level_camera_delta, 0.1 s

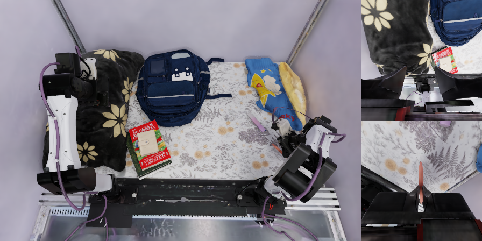R 433 882 350, -23 94 25, 78 2 63, 9. L -321 649 464, 1 83 56, 100 1 -2, 83. Camera 946, -1 86 51, 100 2 0

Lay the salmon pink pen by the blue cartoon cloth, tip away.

R503495502501500498491 L500500500
